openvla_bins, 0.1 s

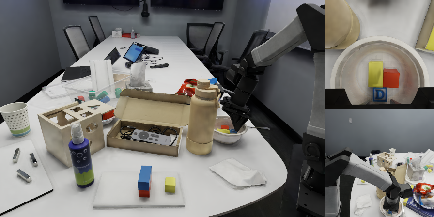R 290 70 797, -32 85 42, 14 -40 91, 36. Camera 458, 3 -90 -44

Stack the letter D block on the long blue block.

128 128 128 128 128 128 129
